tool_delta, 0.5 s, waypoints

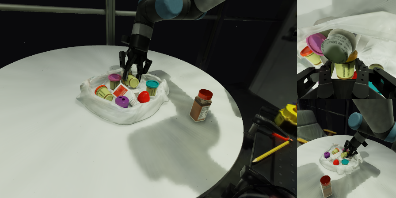R -26 321 595, -13 87 -48, 87 33 37, 41. Camera 383, 7 57 82, 99 -12 0

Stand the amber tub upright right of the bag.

R479490477500500500460
